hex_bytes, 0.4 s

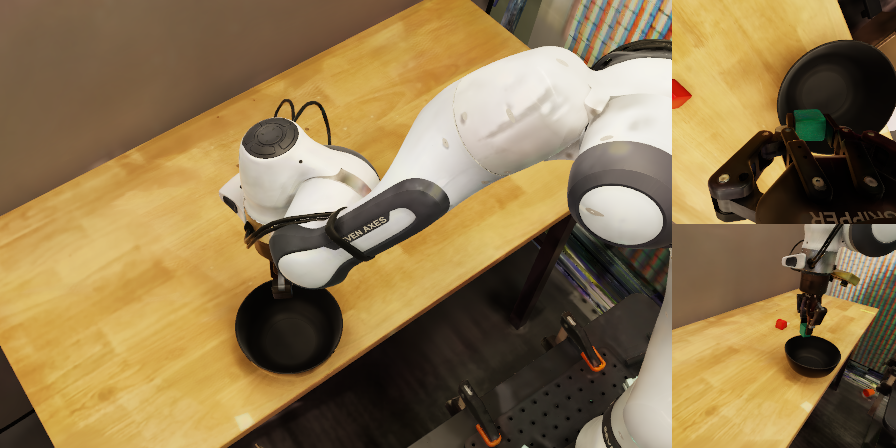R -76 1064 611, 0 100 -1, 6 -1 -100, 32. Camera 1181, 0 83 56, 100 0 0

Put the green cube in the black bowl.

76795195E7F87F17AEFFE
